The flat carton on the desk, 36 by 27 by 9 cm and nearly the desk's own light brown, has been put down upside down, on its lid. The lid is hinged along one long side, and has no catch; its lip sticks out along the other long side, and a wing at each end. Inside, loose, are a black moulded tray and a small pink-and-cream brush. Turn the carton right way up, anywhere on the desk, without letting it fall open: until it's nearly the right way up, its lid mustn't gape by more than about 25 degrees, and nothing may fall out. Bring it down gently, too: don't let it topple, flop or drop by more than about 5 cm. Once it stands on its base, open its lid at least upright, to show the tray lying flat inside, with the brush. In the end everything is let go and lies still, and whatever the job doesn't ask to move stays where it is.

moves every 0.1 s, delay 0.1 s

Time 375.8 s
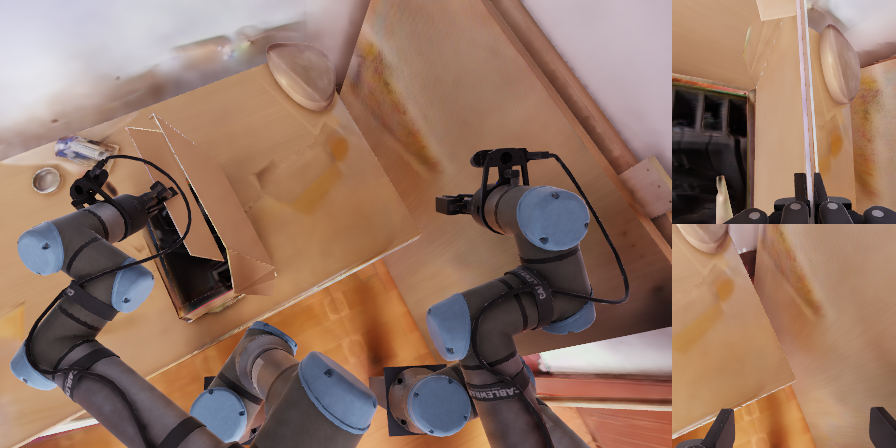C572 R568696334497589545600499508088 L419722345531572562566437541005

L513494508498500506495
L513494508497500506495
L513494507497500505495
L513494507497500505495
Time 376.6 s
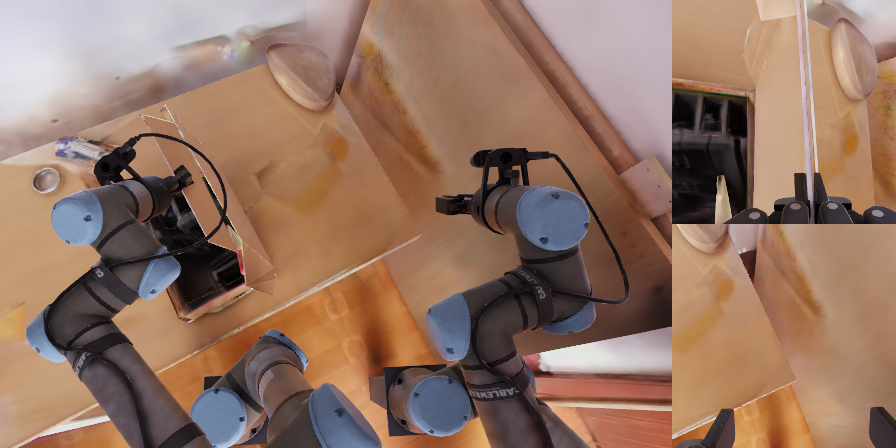C572 R568696334497589545600499508088 L428719350522580556573449545005

L514496509497500506495
L513497508497500506495
L513497509497500506495
L511497507497500505495
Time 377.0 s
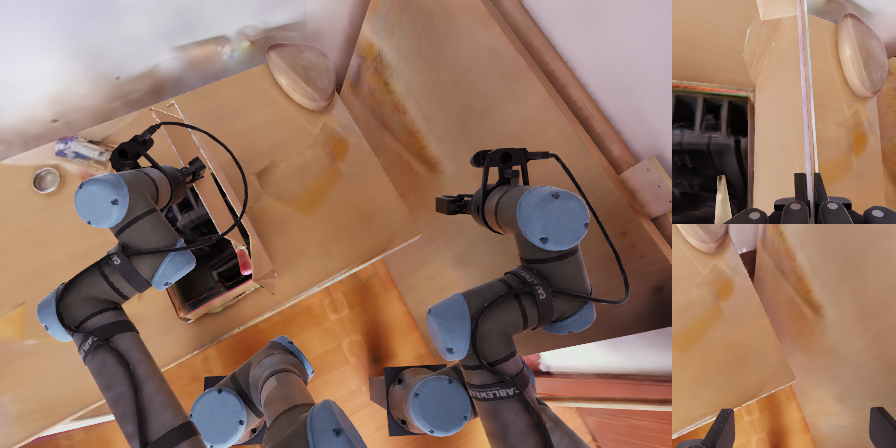C572 R568696334497589545600499508088 L433718353516584553577456547005

L512497507498500505495
L512498507497500505495
L514498509497500505495
L514498509497500505495
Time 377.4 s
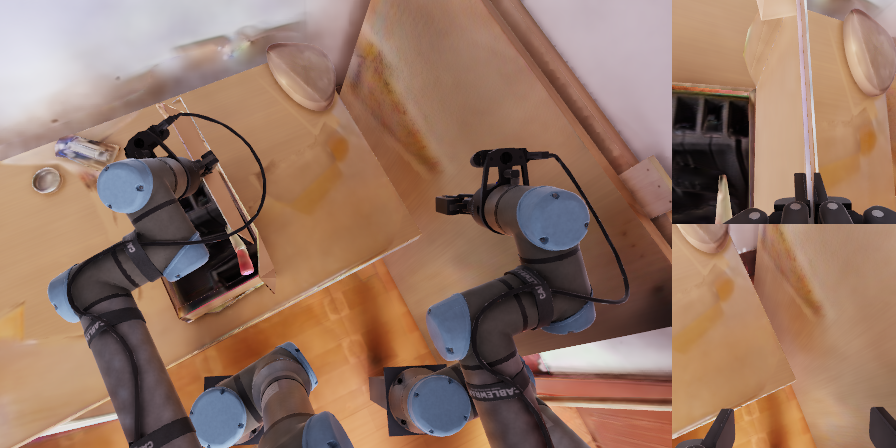C572 R568696334497589545600499508088 L437717356511586549579463548005

L513498509498500505495
L512499508498500505495
L511499507498500505495
L508499505498500503495
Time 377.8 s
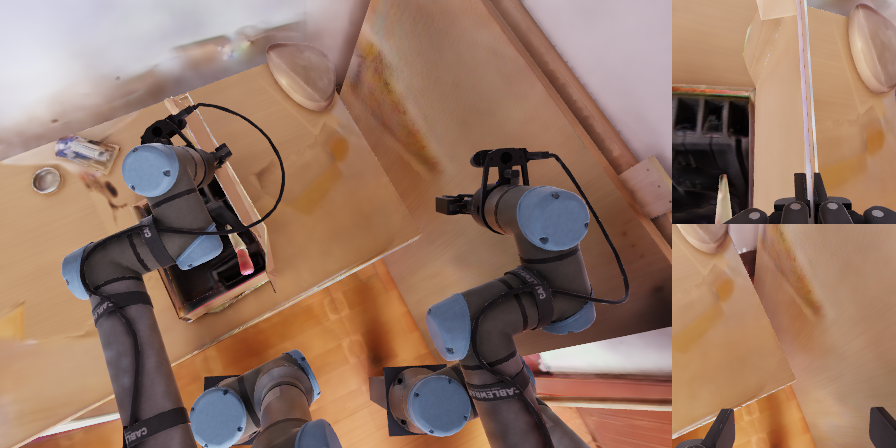C572 R568696334497589545600499508088 L442717359505588546581469550005

L507499504498500503495
L507500505498500503495
L508500505498500504495
L507500505499500503495
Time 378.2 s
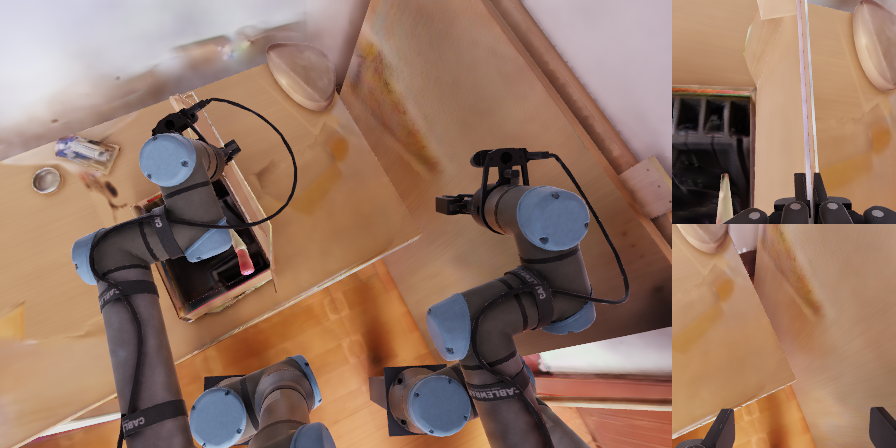C572 R568696334497589545600499508088 L445717360502590544582474550005

L506500504499500503495
L506500504
L505500504499500502495
L505500504
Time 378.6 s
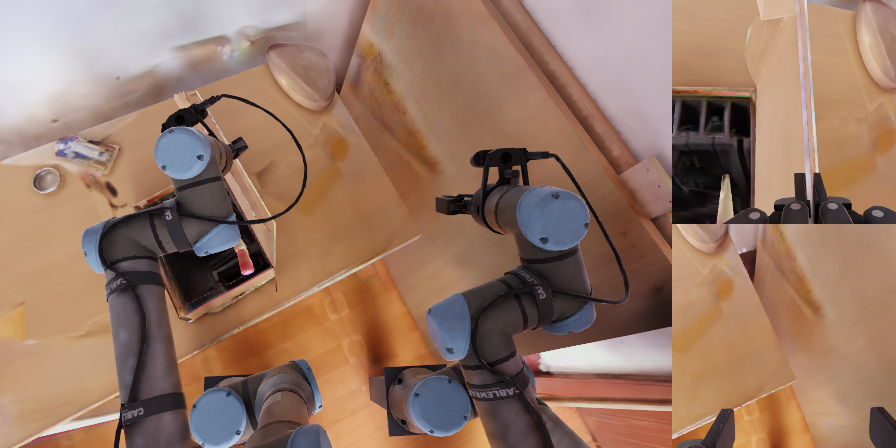C572 R568696334497589545600499508088 L447717362499591542583477551005

L504500503499500502495
L504500503
L503500502499500502495
L503500502
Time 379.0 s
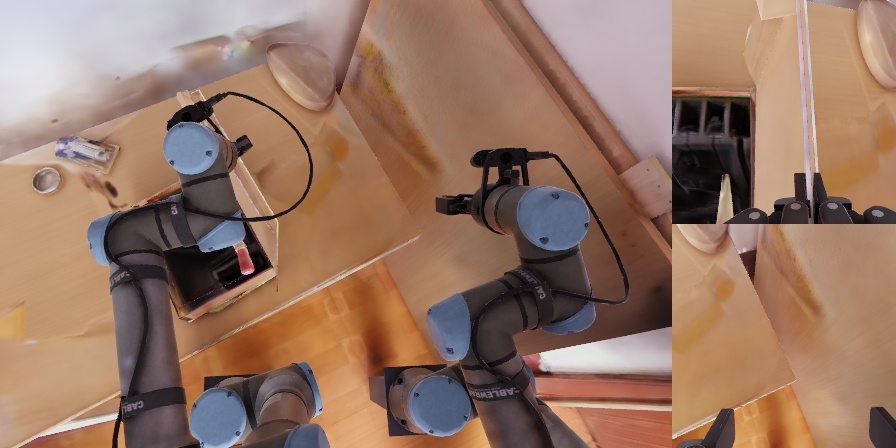C572 R568696334497589545600499508088 L448717363497591541583479551005

L503500502
L503500502499500501495
L503500502
L502500502
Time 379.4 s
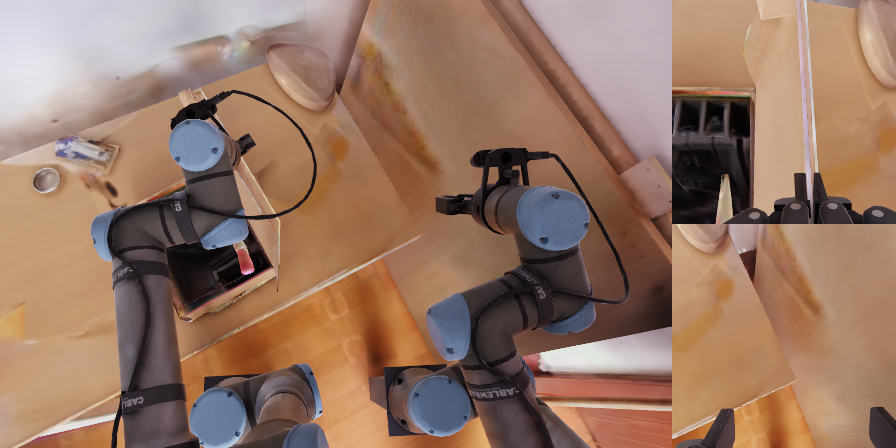C572 R568696334497589545600499508088 L450717363496591540584481551005

L502500502500500501495
L502499502
L502499502500500502495
L502499502
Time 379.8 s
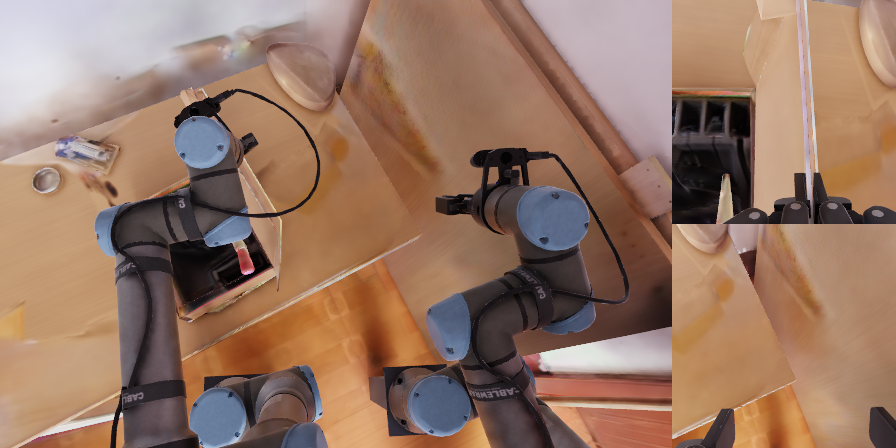C572 R568696334497589545600499508088 L450717364495592540584482551005

L502500502
L502500502499500501496
L502500502
L502499501
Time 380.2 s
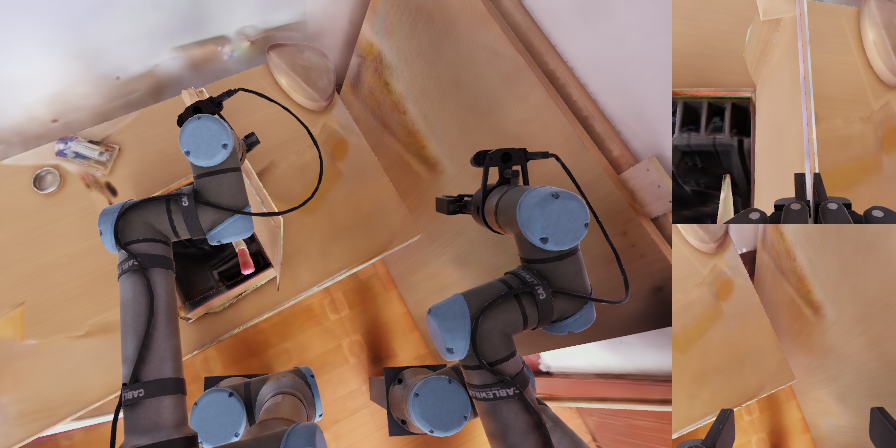C572 R568696334497589545600499508088 L451717365494592539584484551005

hold
hold
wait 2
L500499500500500500531
L500499500500500500530
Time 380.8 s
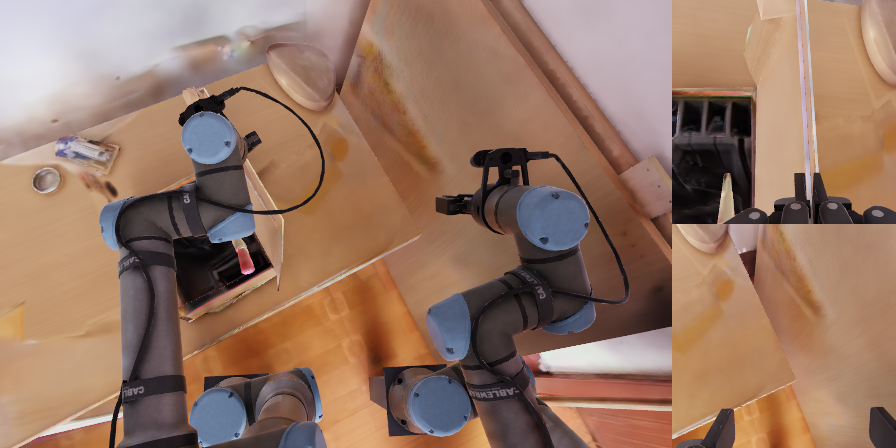C572 R568696334497589545600499508088 L452717365493592539584484551005

L500499500500500500530
L500499499500500500518
L500491496500500500506
L501483492
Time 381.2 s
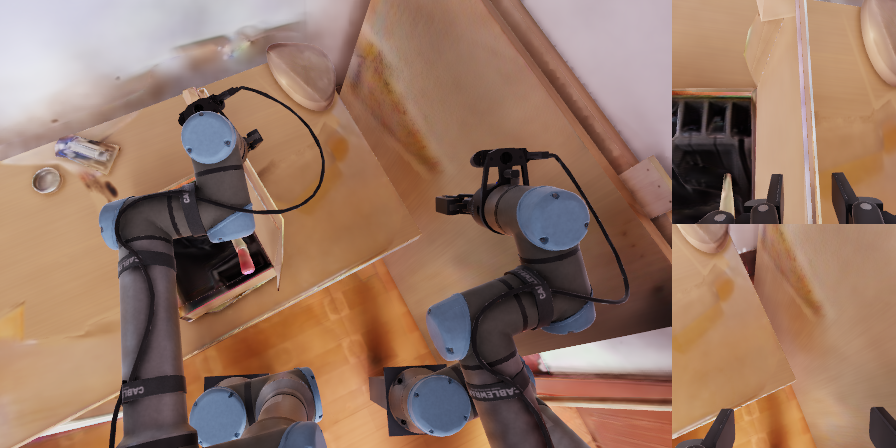C572 R568696334497589545600499508088 L452717364493592539584484551035

L502466486
L503456481
L502453480
L502459482
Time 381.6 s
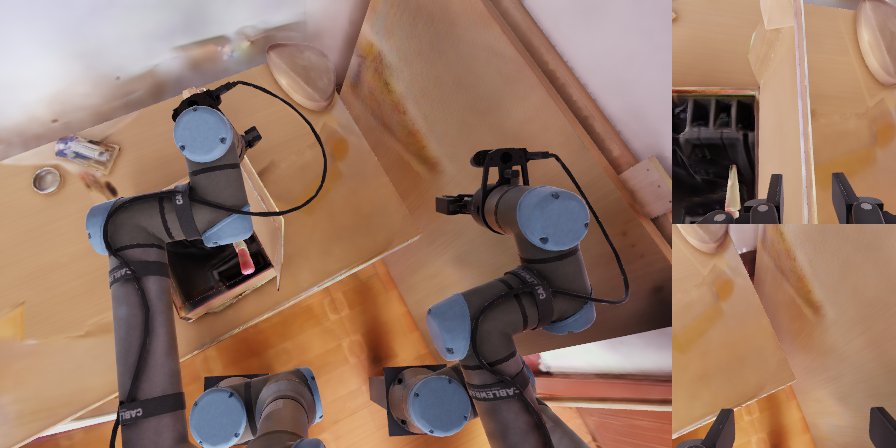C572 R568696334497589545600499508088 L453705359493592539584484551035

L501476490
L501489496
hold
hold
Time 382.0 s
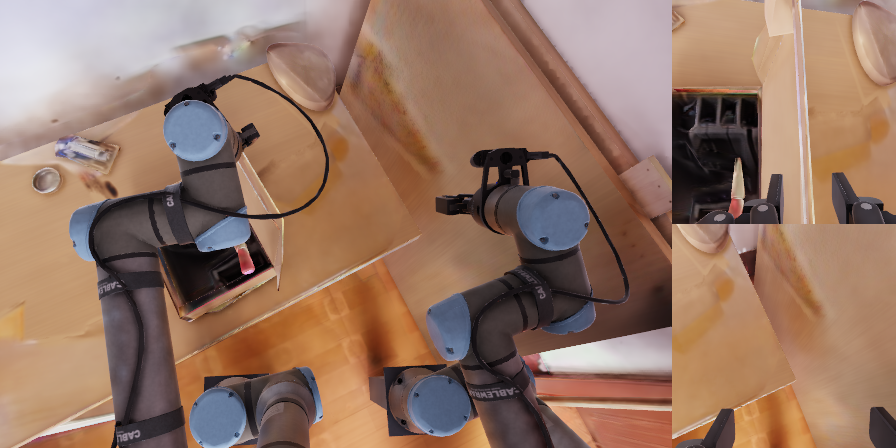C572 R568696334497589545600499508088 L453697356493592539584484551035

hold
hold
hold
hold
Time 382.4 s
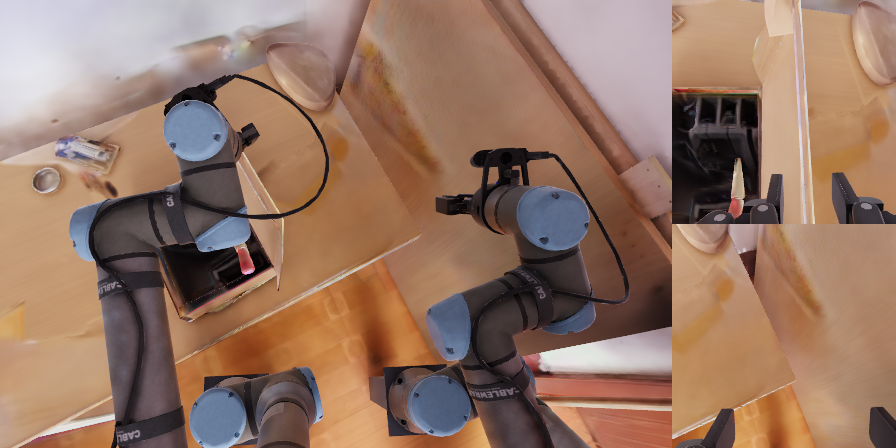C572 R568696334497589545600499508088 L453696356493592539584484551035

hold
hold
hold
hold
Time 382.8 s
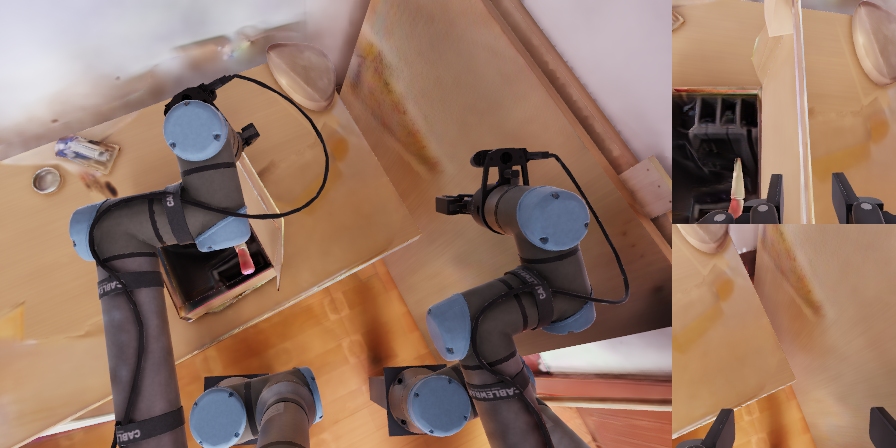C572 R568696334497589545600499508088 L453697356493592539584484551035

hold
hold
hold
hold
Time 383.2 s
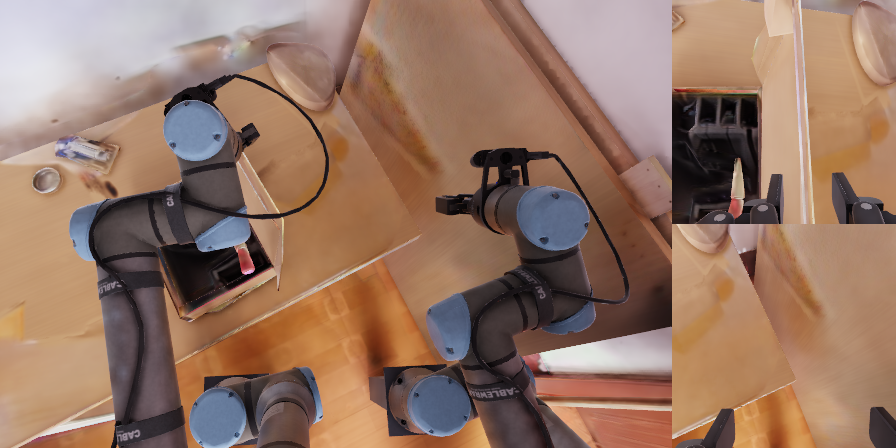C572 R568696334497589545600499508088 L453697356493592539584484551035

done
